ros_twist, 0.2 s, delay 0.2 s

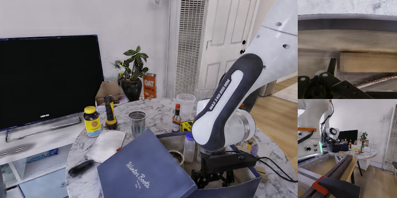R 367 165 20, -32 21 -93, 53 85 1, 88. Camera 254 579 577, 65 -62 -43, -69 -72 0

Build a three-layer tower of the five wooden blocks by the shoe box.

twist: {linear: {x: -0.002, y: -0.001, z: -0.001}, angular: {x: 0.00, y: 0.00, z: 0.00}}
gripper: {position: 0.088}
